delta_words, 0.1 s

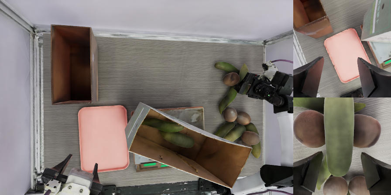R 609 777 34, 8 92 39, 98 0 -22, 73. L -86 471 -172, 29 64 72, 93 0 -38, 65. Camera 852, 17 99 -1, 99 -17 0

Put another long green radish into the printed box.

R left 1 up 3 away 4 tipaway 3 open 1 L right 0 tipaway 0 open 1
